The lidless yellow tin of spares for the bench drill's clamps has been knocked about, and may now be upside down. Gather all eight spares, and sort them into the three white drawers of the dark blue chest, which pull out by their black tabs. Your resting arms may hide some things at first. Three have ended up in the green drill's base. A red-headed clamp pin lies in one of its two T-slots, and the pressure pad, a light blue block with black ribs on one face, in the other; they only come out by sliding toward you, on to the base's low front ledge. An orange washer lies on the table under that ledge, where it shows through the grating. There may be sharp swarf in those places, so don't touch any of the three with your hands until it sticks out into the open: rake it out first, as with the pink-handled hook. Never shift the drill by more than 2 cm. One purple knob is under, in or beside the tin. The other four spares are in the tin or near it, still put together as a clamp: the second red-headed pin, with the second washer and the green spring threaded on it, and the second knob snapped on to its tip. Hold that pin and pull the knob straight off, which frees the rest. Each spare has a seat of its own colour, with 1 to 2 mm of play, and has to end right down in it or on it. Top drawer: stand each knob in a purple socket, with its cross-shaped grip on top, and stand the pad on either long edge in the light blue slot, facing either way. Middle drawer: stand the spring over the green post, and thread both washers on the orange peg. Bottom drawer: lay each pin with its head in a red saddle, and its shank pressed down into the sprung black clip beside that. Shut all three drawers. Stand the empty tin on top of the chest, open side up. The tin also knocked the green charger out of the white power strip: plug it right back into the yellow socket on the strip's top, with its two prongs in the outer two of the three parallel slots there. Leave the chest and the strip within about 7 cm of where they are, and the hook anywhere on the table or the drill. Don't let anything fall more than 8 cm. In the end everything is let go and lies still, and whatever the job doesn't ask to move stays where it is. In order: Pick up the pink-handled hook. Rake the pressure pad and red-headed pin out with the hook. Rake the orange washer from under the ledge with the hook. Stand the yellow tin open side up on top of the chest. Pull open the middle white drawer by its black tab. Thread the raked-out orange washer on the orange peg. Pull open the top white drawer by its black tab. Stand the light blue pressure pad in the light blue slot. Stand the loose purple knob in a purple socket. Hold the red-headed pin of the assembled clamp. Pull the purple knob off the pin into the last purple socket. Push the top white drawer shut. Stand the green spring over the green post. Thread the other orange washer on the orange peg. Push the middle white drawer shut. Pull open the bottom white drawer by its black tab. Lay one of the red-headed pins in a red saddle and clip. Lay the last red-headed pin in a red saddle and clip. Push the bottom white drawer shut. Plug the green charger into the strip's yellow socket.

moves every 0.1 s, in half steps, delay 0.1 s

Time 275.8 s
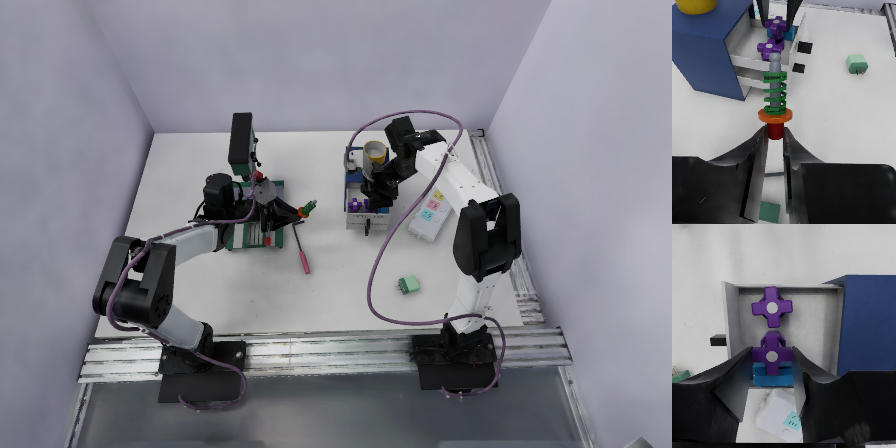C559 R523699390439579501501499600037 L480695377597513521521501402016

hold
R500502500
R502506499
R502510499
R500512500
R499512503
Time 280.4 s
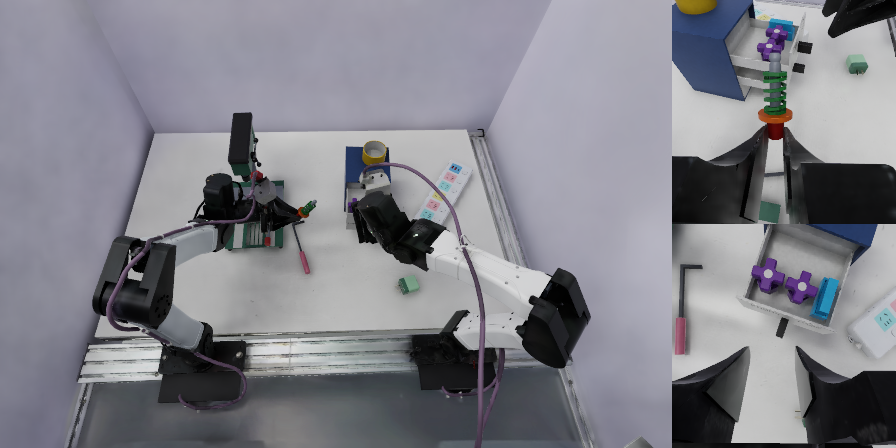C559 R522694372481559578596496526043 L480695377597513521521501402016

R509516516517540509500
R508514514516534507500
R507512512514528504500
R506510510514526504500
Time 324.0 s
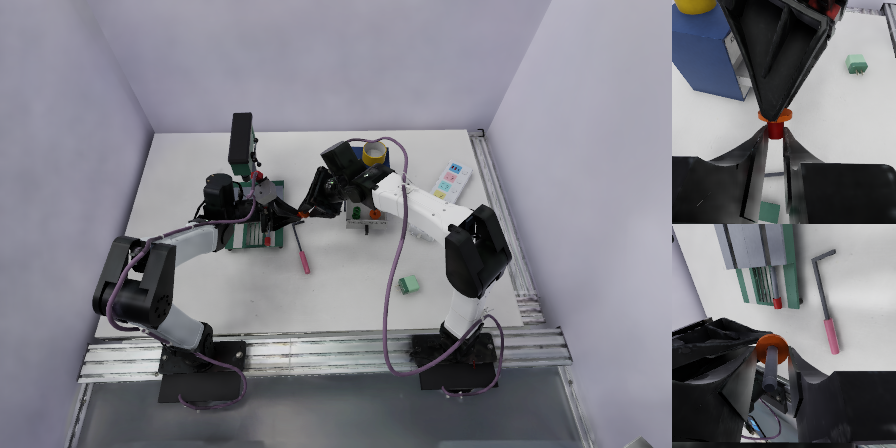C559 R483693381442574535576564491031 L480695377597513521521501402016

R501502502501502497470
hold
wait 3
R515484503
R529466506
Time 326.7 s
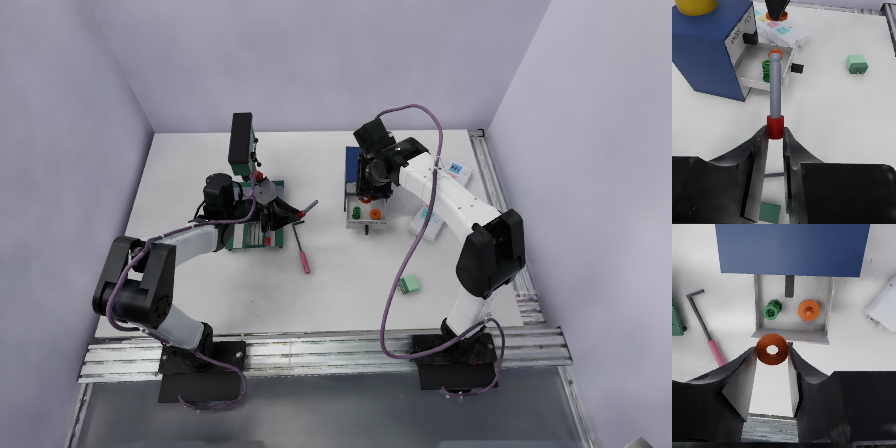C559 R523694392489587548599511502031 L480695377597513521521501402016

R538574518503502477490
R530566517502502483490
R526564513499504487490
R523564508496504489490
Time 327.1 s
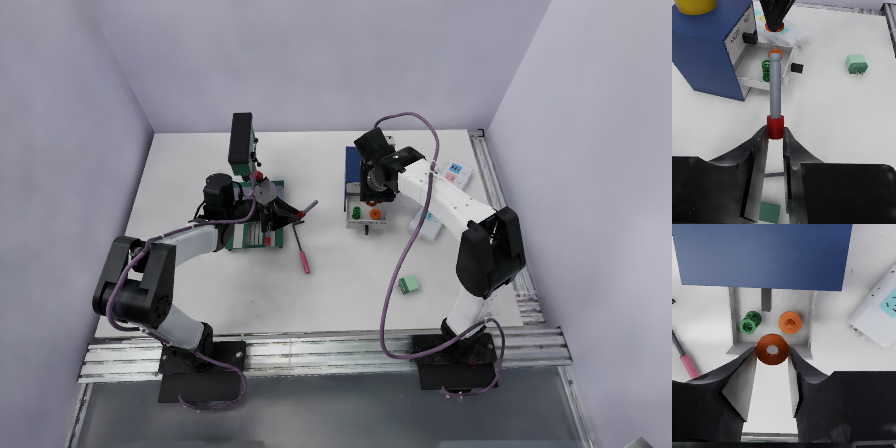C559 R527699394495586551600505503031 L480695377597513521521501402016

R521558504494504490490
R520558503494504490490
R519560501493504492490
R521564500492504491490
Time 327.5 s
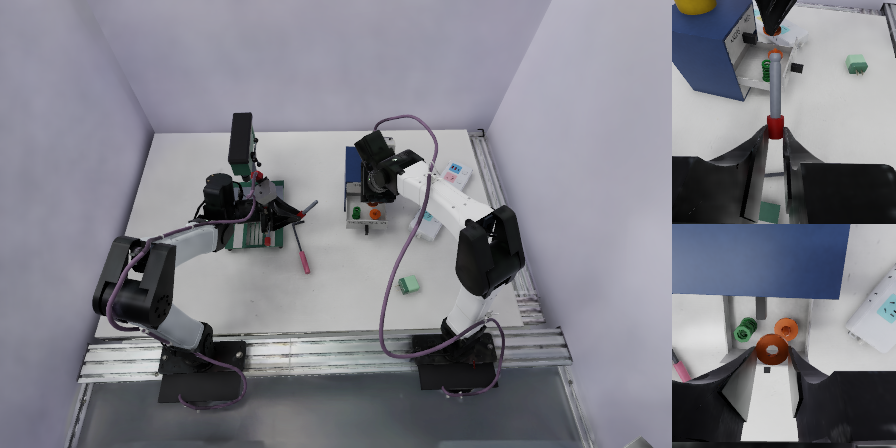C559 R527701395496585552600504502031 L480695377597513521521501402016

R521564497491504492490
R520560498492504493490
R519554496492504493490
R518550495492504493490
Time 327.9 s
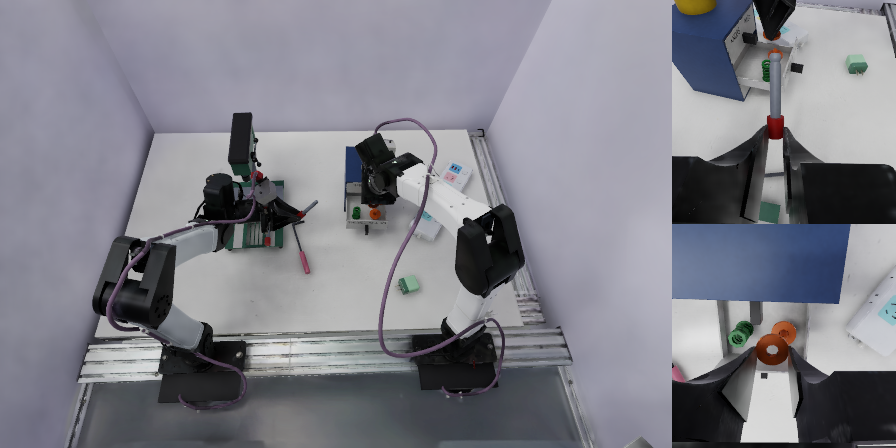C559 R528704396496585552600503502031 L480695377597513521521501402015

R515546494492502493490
R515546494492502493490
R515546494491502492490
R514542492492502493490
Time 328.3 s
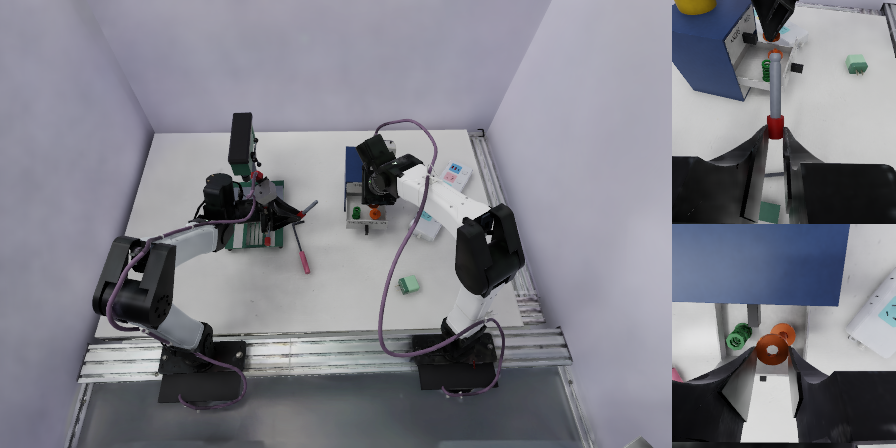C559 R529706395497586551600503501031 L480695377597513521521501402015

R510528497494502494490
R505510497
R502496503
R499494503
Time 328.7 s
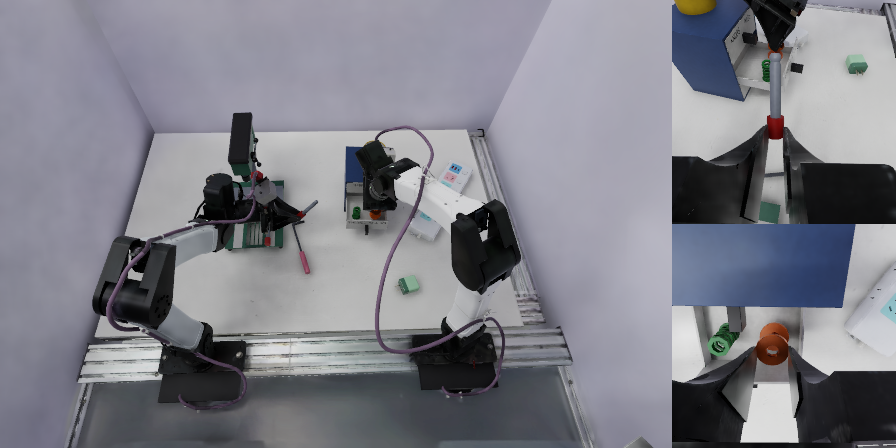C559 R530710395500588548600500500031 L480695377597513521521501402015

R499494503
R498494501
R498494501
R498494501
R498494501
R498494501
R498494501
R498494501
R498500501
R498504501
R498510501
R498514501
R500520500
R501526497
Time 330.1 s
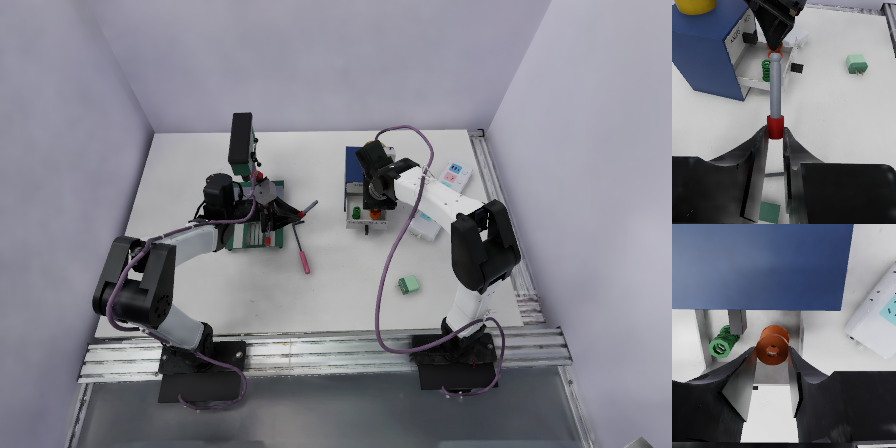C559 R530710396500587550600500500031 L480695377597513521521501402015

R503532494
R503534494
R503528494
R501524495
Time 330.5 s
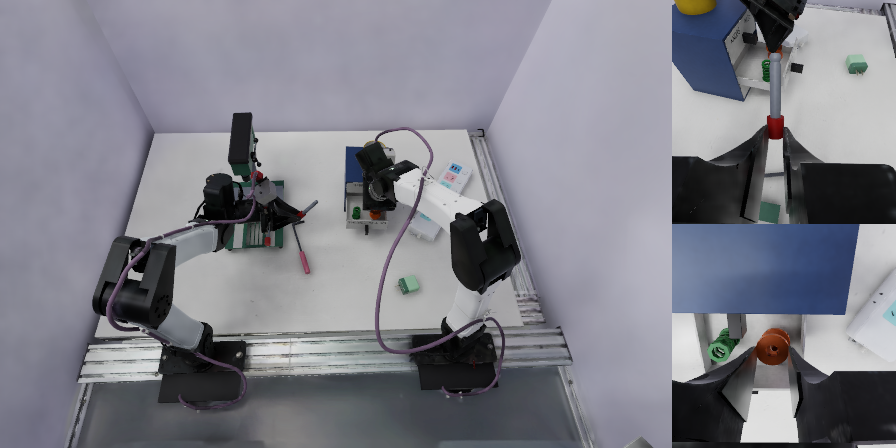C559 R530712395499587550600501500031 L480695377597513521521501402016

R503522494
R503522494
R505522493
R505522493
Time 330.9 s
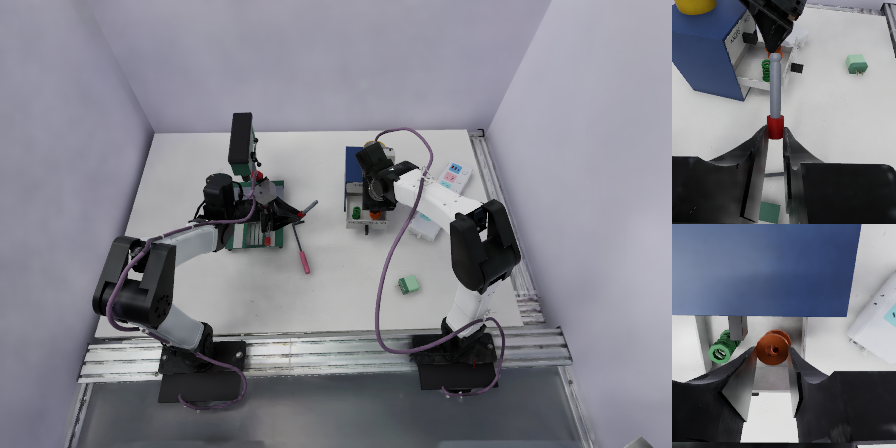C559 R530712396499586550600501500031 L480695377597513521521501402016

R505522493
R501516495
R499508498
R500500500
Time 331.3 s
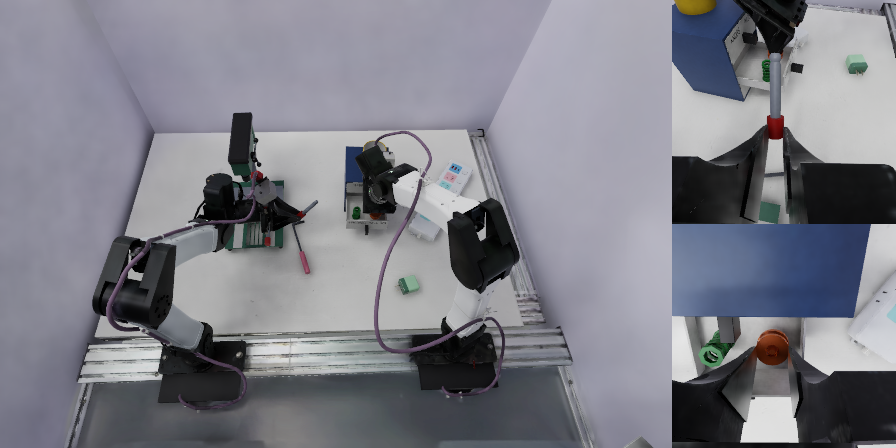C559 R530715395500587549600500500031 L480695377597513521521501402016

hold
hold
R499498498500500500514 L499498494492488502490
R499498498500500500509 L499494489484474504490
R500498500500500500509 L494494485477460504490
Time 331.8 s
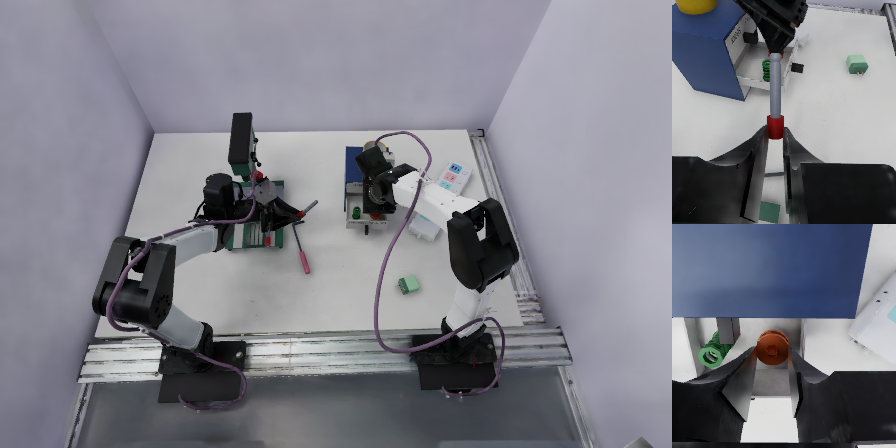C559 R530715395500587549600500500040 L480694377596514524524500403016

L492496482472452504490
L486506487468446504490
L483516494465442506490
R496478493 L479524496463440507490
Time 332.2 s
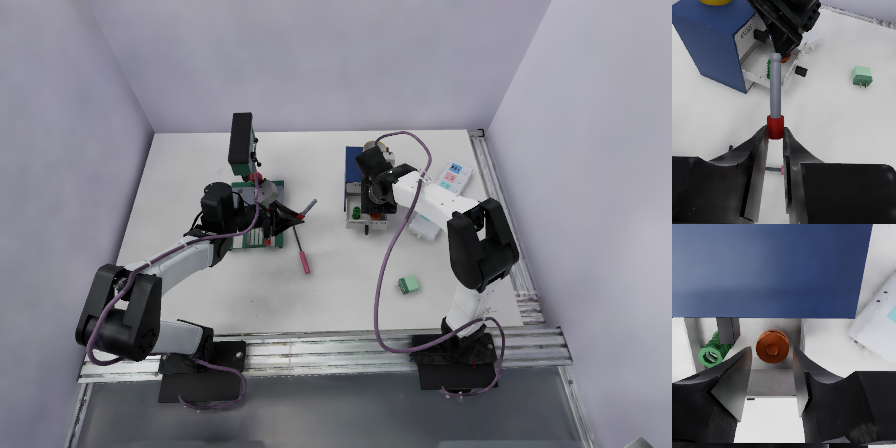C559 R530715395500587549600500500040 L480691373590519540542492410016

R494458485501498502500 L476528495463440507490
R492430477 L474532494463438507490
R489400476508498502500 L472534495463438507490
R483374475519500505500 L472536495467442507490
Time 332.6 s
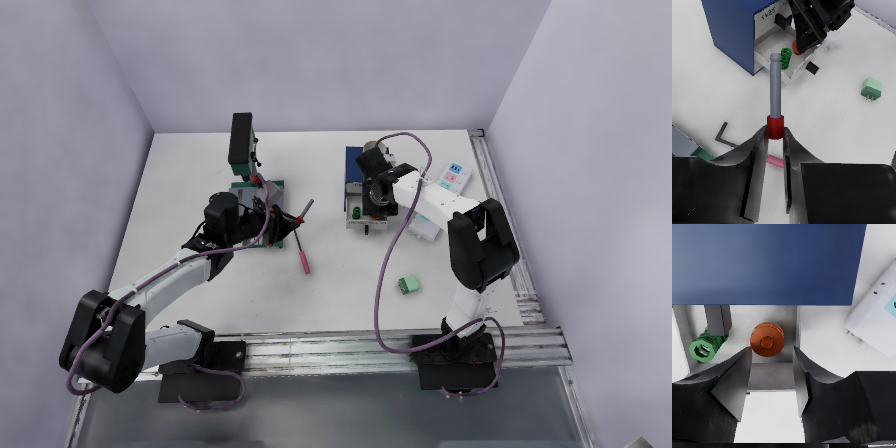C559 R532713392502589546600498500040 L479692370577528557562481424015

R478364469526500506500 L471536498469444506490
R477378464528500505500 L470534501473450506490
R476412454534502504505 L471532498473448506490
R476446445541506504505 L472528495473446506490
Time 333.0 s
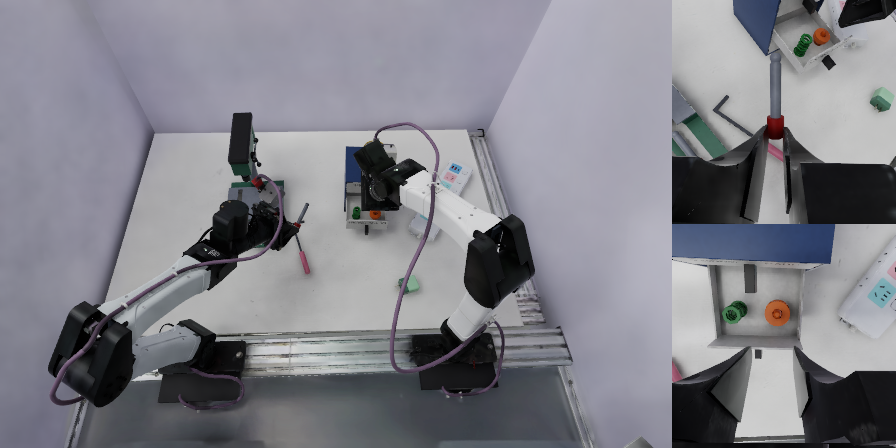C559 R528697388499583556600499503040 L478696369564539566577475441015

R478496441543506503506 L474522494475446505490
R481534451541508504500 L474514499480446505490
R483544475538510506500 L473504506484450504490
R483550494535512510500 L476494511488450502490
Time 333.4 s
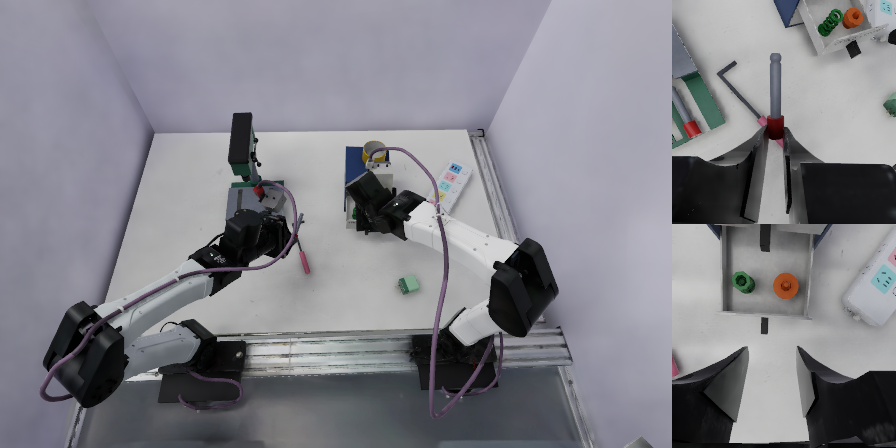C559 R527703376501574567600494505046 L476702365548552571588473461015

R478548501533510513500 L478494510489452501490
R475544505532508516500 L480498509488454502490
R477518508527506515500 L480508505484450504490
R476494514522506515500 L478512501481444504490
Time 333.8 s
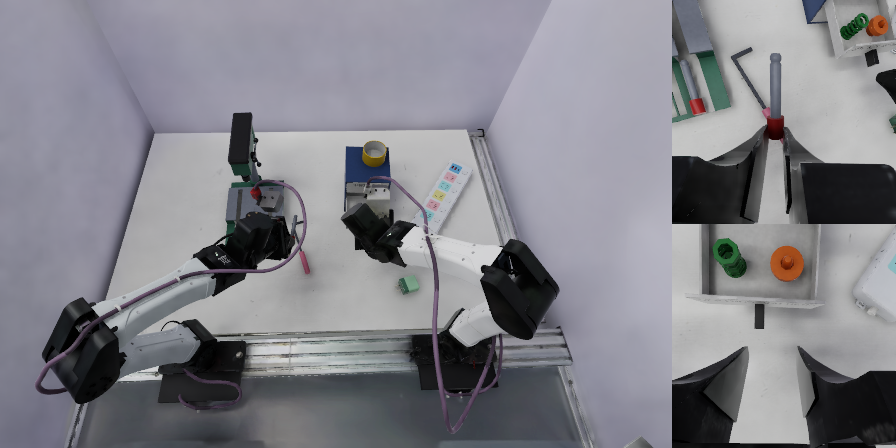C559 R527715373502568573600494503046 L474703364535558574594472478015

R478478517517506513500 L477516497480440505490
R484482512512506509500 L474518494479438507490
R490488506508504507500 L469520495479436507490
R490490503506502506500 L467522494478436510490
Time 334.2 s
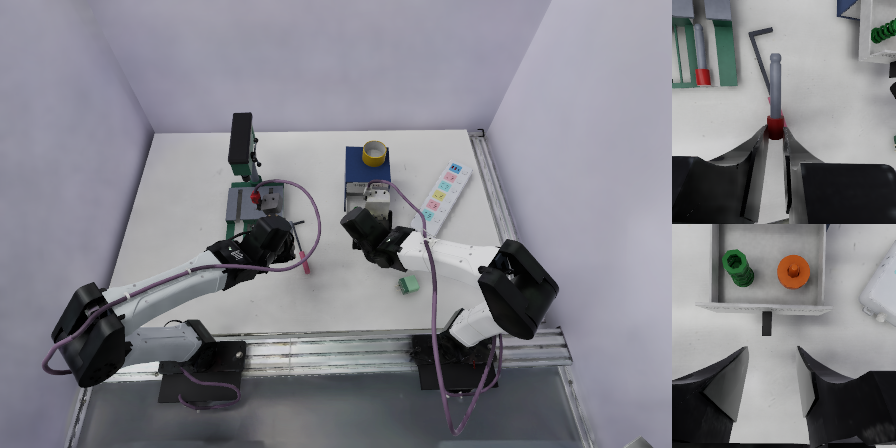C559 R525713375501564577600498501046 L474706361516568571596474503015

R492492502505502504500 L466526492478436510490
R496496500 L466526489479436512490
L465530488479438512490
L463530484480438514490
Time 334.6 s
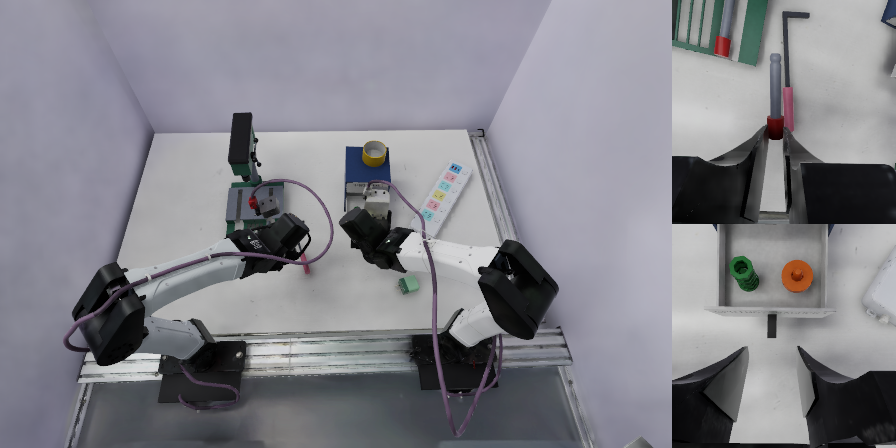C559 R524712376500562578600500500046 L473711359497578563593479531015

L462532485480438514490
L462534485481438515490
L462536482481440515490
L463540480480442518490
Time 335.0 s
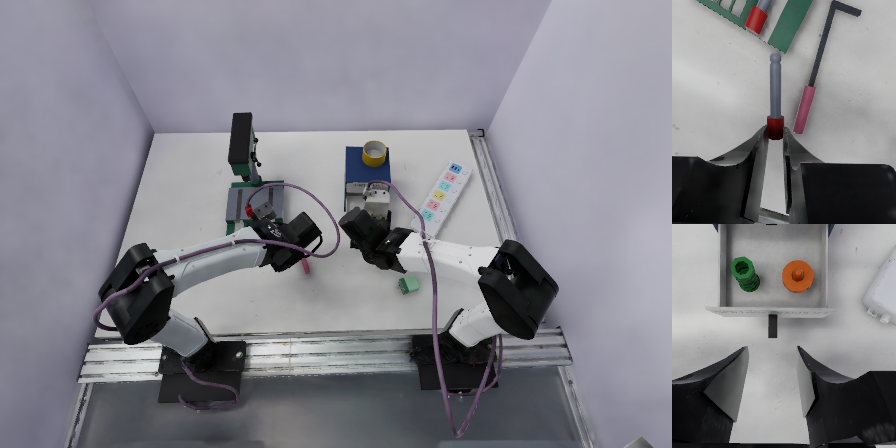C559 R524712376500562578600500500046 L470717357479585549582488556015

L466544480481448515490
L470546480483454514490
L474538483485464511490
L477530488492474509490
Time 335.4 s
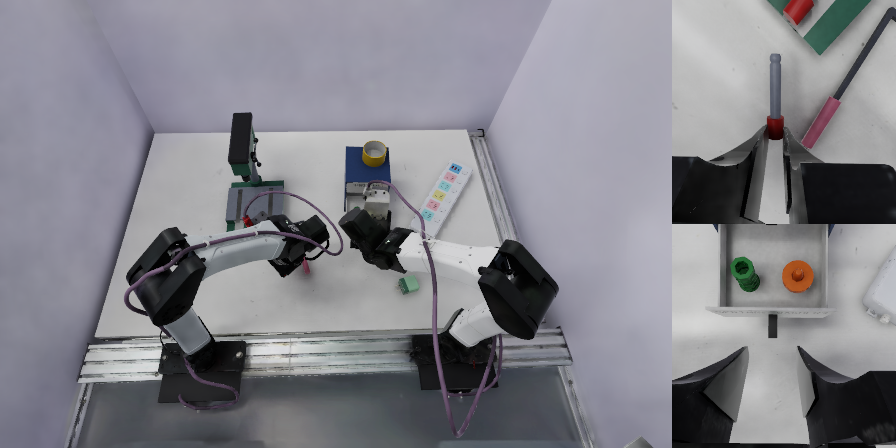C559 R524712376500562578600500500046 L469724354467587535569497572016

L481524495495482507490
L481522499499488507490
L482524501499492507490
L480522502500494509490
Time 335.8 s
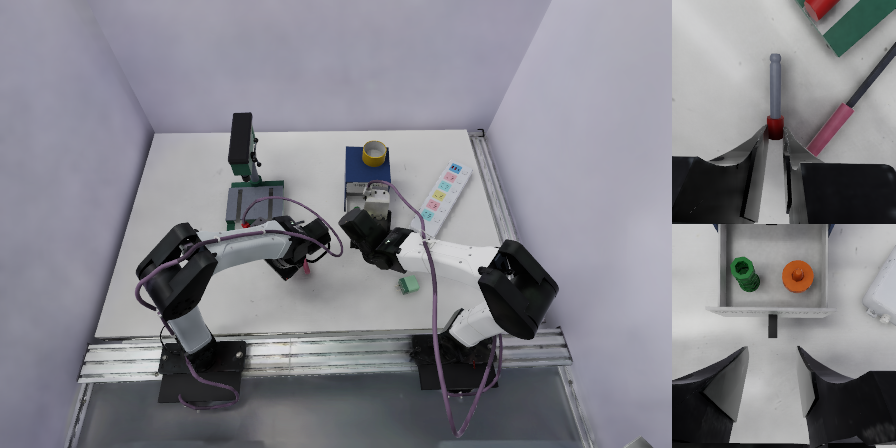C559 R524712376500562578600500500046 L469727354466588533565497576016

L477526499499494510490
L475530496497496511490
L472532495497496511490
L474526494497496511490
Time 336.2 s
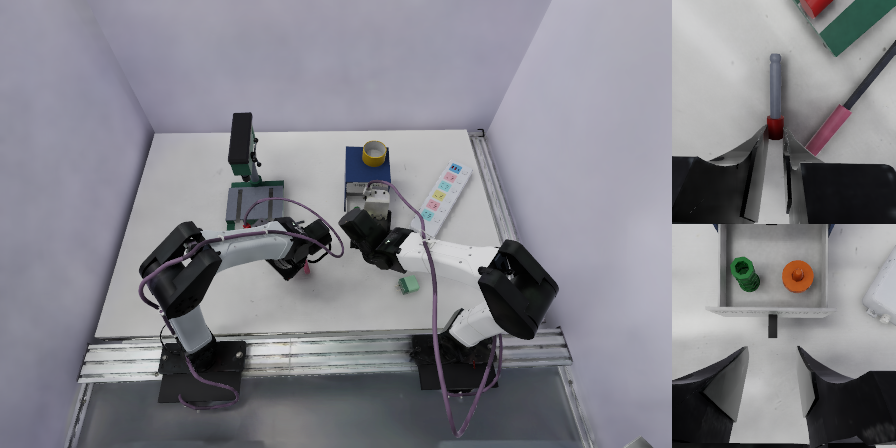C559 R524712376500562578600500500046 L470729354466588533565497576016

L474518494497496511490
L475514496497496511490
L474512494497496511490
L472512495497496511490
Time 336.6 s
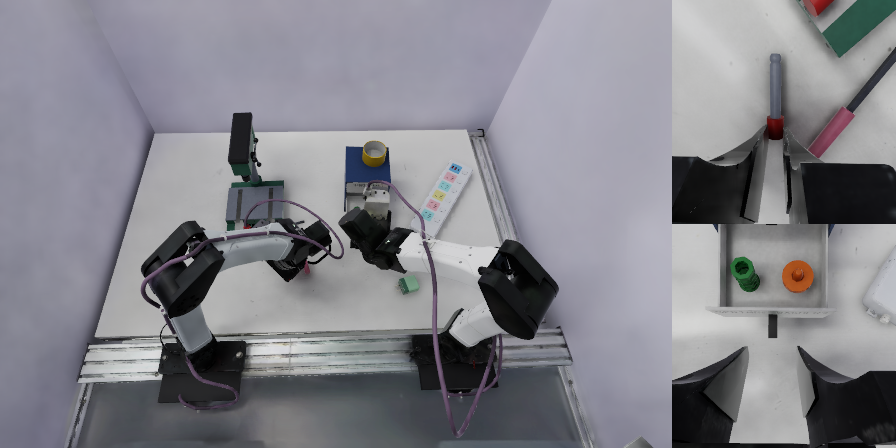C559 R524712376500562578600500500046 L470730354466588533565497576016

L472512495497496511490
L475510496497496511490
L479506496499498510490
L485502497499498507490
L485502497499500507490
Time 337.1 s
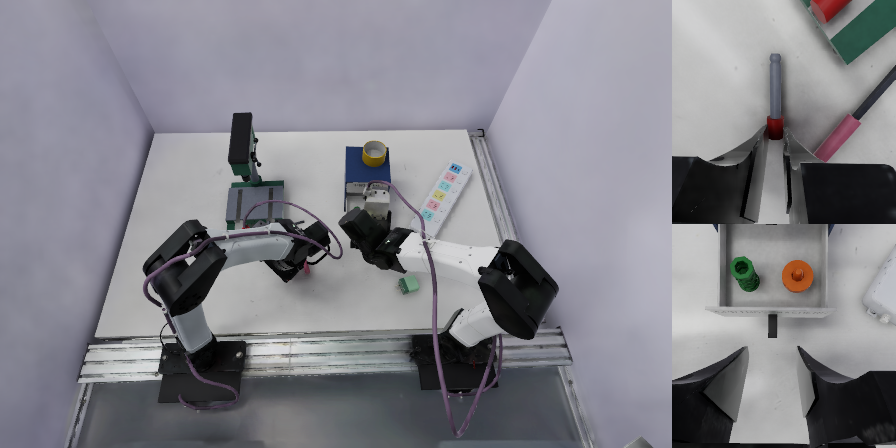C559 R524712376500562578600500500046 L468731354464588532563498577016

L486502496499500505490
L491500496
L495500499
hold
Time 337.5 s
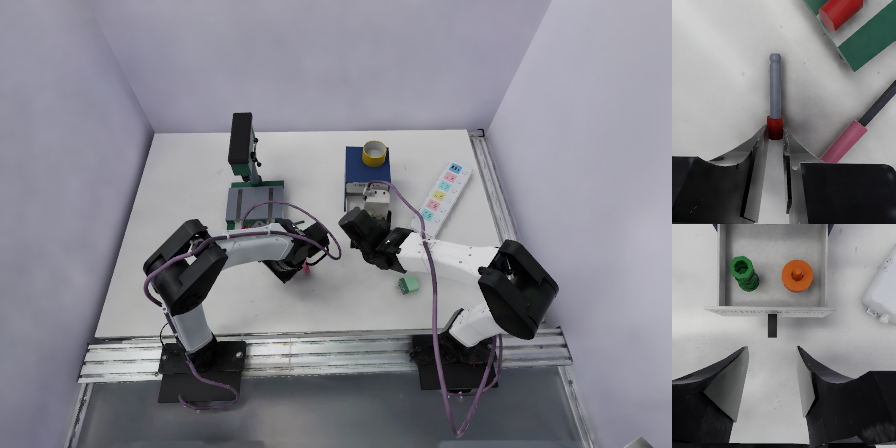C559 R524712376500562578600499500046 L466732354461587531563500578016

hold
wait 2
R502512524 L503498501500500500519
R505524545501504502500 L503498501500500500519
R502524556 L503498501500500500517
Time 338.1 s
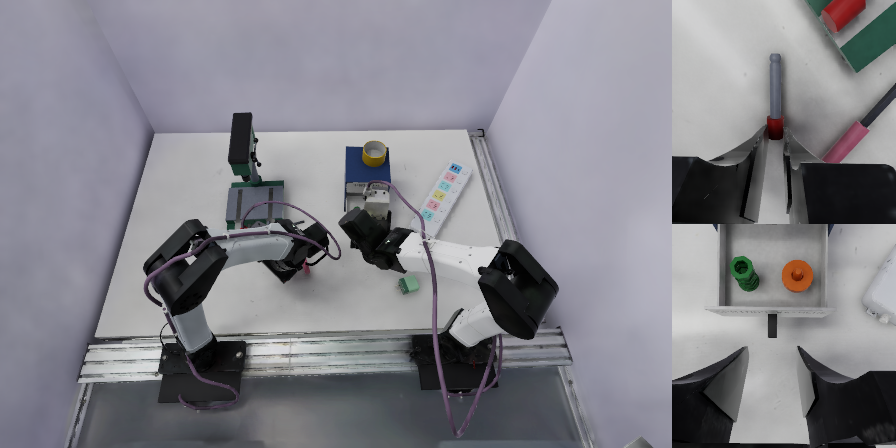C559 R524713377501562578600499500046 L466732354461587530563501578032

R499520558 L504498502
R490504568 L505496504
R483490579506496506500 L505498504
R479482600507496508500 L511478499
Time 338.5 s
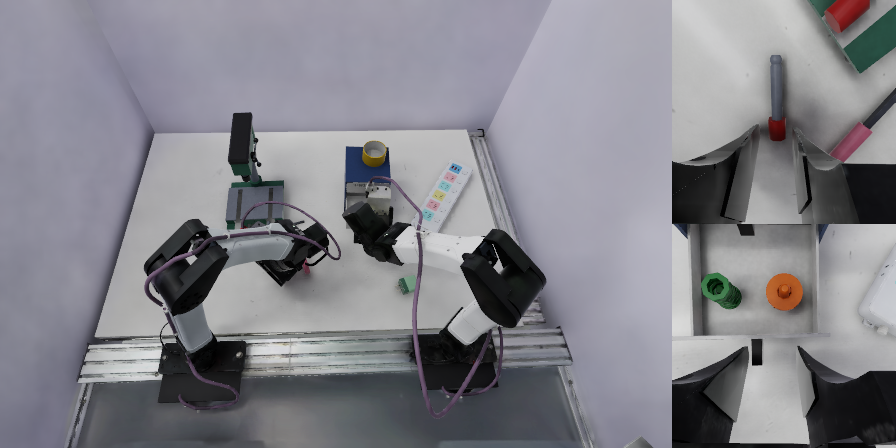C559 R528718384505564576600496497046 L466732353461587530563502578033

R477476610507494508500 L515458494502502499500
R477474612509494508500 L499436494503508498500
R478472611509494508500 L481422495505514497500
R477472589509494508500 L452420493508524498500
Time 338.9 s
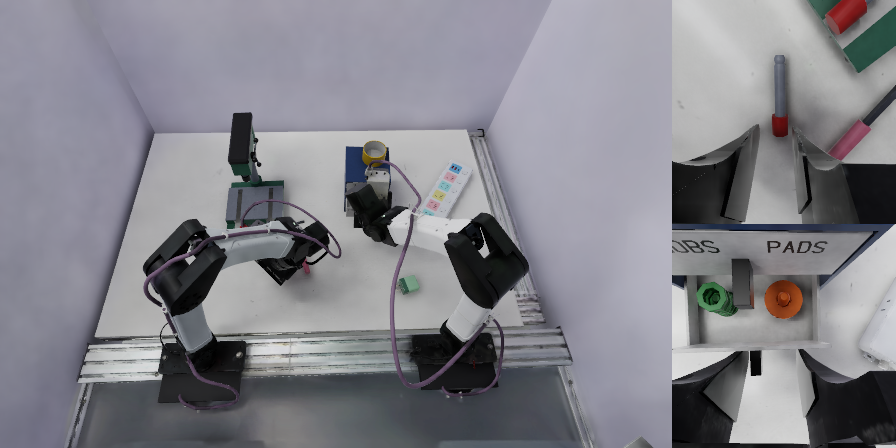C559 R528719396505565576600496497046 L465727353461587530564502577033

R477472568509494508500 L431430491507534501500
R478474550510494510500 L416452490503536505500
R477474545510496510500 L413462492502538508500
R479474549510498510500 L420462497504542507500
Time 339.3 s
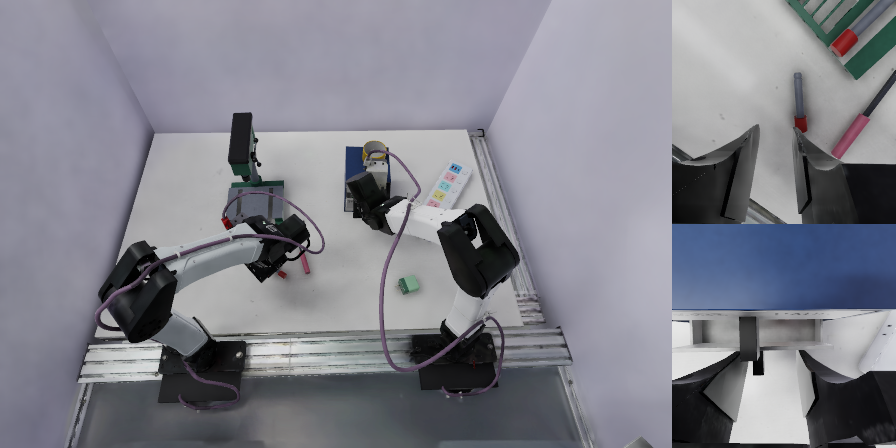C559 R527719401504566575600496499046 L454717351465586537573500569033

R480474550510498510500 L428462499506542506500
R482474545510498510500 L429460504506544503500
R483476539509498508500 L430460506508546502500
R483476535511498507500 L433466504506546503500
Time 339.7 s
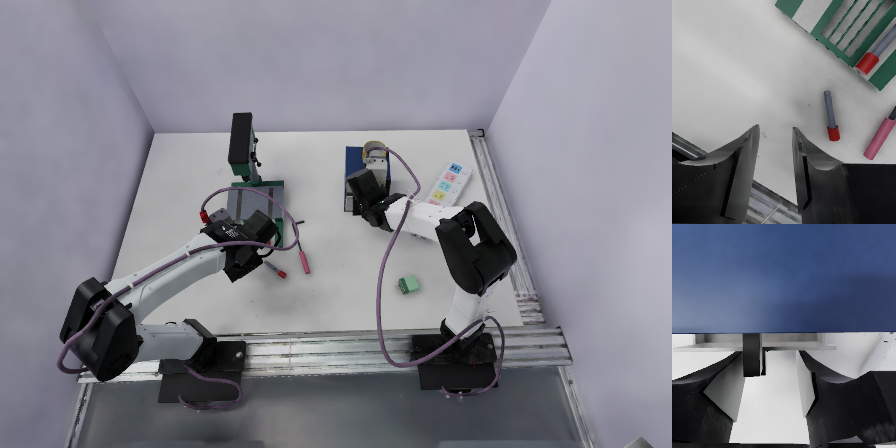C559 R527719403503566575600496499046 L440711349468585543582501558033

R483476535511498507500 L439466502505548501500
R485474534512500509500 L446466503504550500500
R485476534510500510500 L450470505503550498500
R486476531509500508500 L474478508503544498500
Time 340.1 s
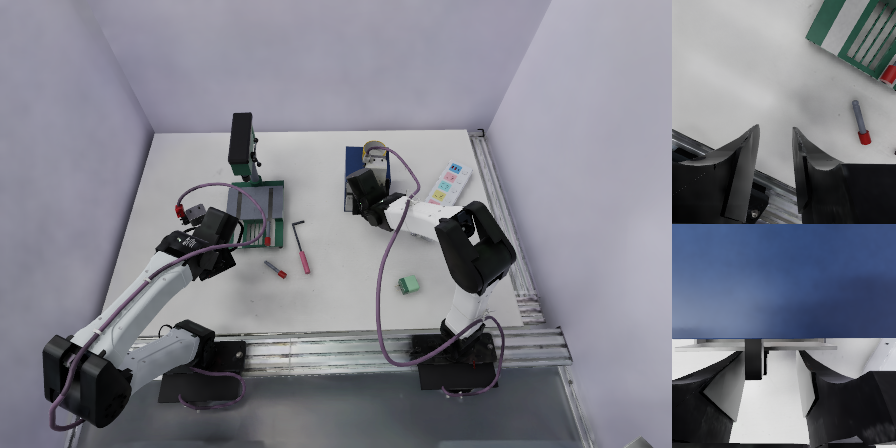C559 R526718404503565576600497499046 L426706348472583548588503547033

R488480523508500507500 L486482512505542497500
R493488511505500504500 L495486515505540497500
R495492507 L491484517508536493500
R495492507 L490480519510530494500
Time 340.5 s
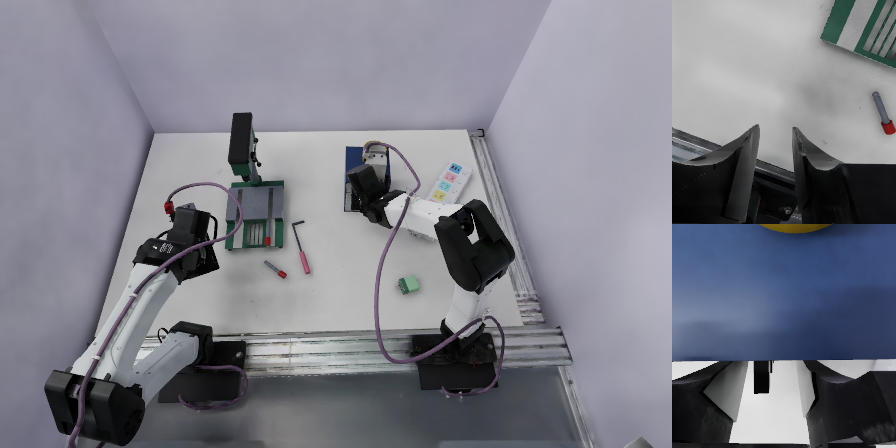C559 R525717406502564577600499499046 L420704346477585548593505536033

R495492507 L499480523512530493500
R495492507 L505480525512528493500
R495492507 L504478528515524494500
R495492507 L504476528517522493500
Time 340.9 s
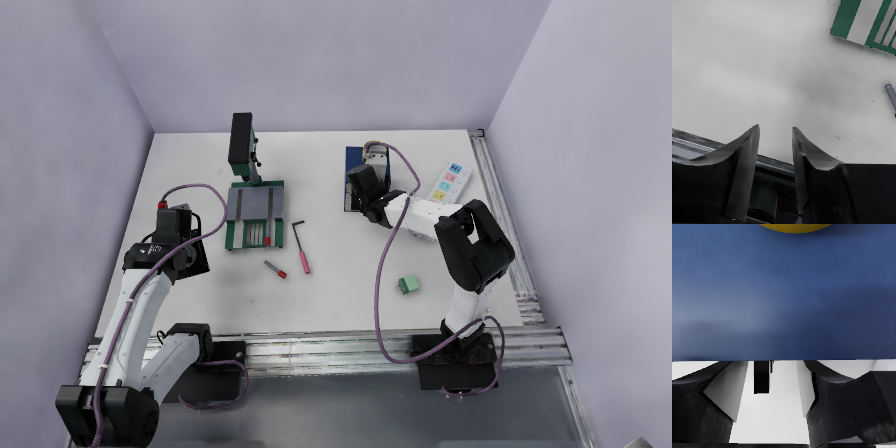C559 R525717406502564577600499499046 L417704345481586547596505529033

R495492507 L502472529518522495500
R495492507 L503472530518520495500
R495492507 L509474532518518495500
R495492507 L514474533518516495500
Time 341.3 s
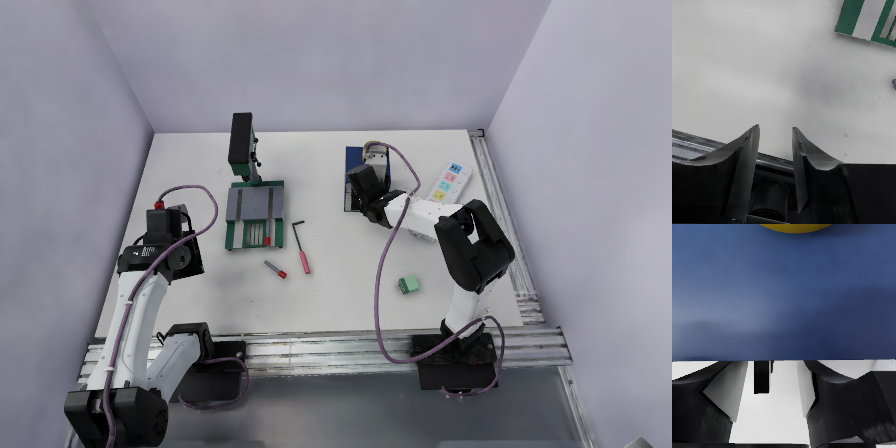C559 R525717406502564577600499499046 L415703344483586548597505525033

R495492507 L514474533519512494500
R495492507 L514474533519510494500
R495492507 L514474533519510494500
R495492507 L512474533518508495500
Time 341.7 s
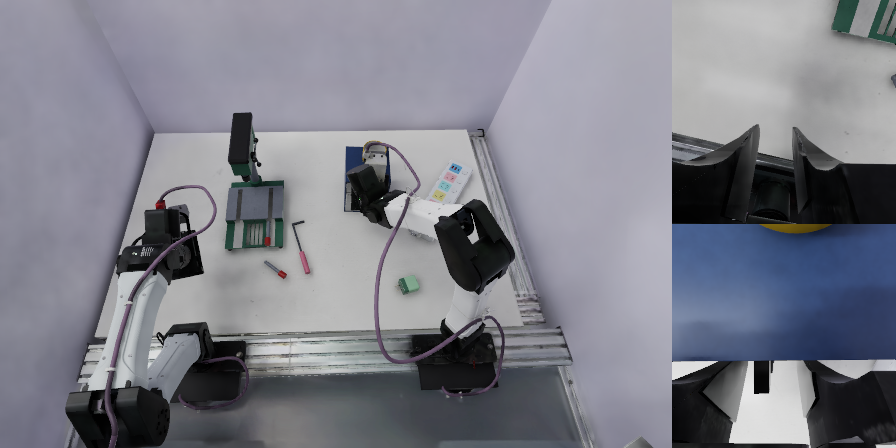C559 R525717406502564577600499499046 L416703345486586549597504522033

R495492507 L509478527514506497500
R495492507 L505482520511502499500
R495492507 L501492511
R497492506
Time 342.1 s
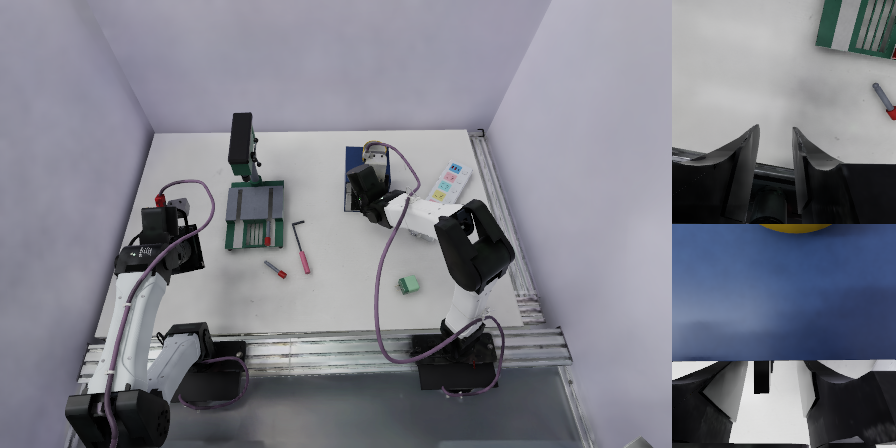C559 R525717406502564577600499499046 L417700348488582555598501520033

R495492507
R495492507
R495492507
R495492507 L498502497
R495492507
R495492507
R495492507
R495492507
R495492507
R491492484
R488494459504498502500
R488494438
R494496421
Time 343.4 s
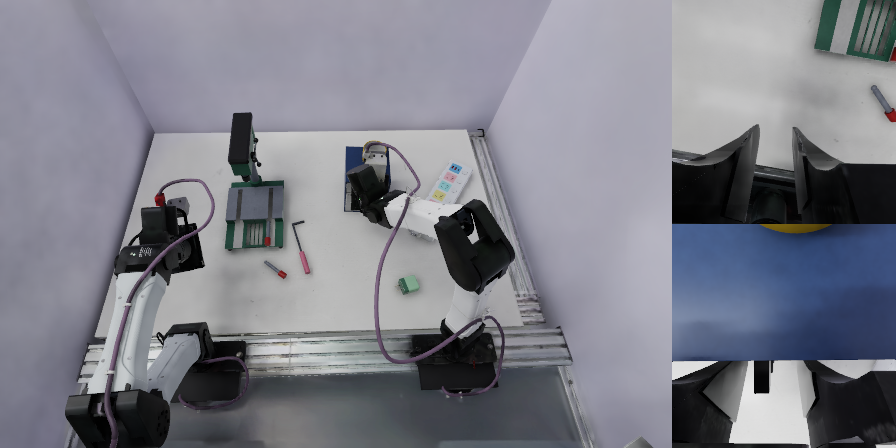C559 R524716406500562579600501500046 L417700349488582556598500520033

R505516419510500497493
R525554419512504489493
R537584431515508482487
R534586442515506482492
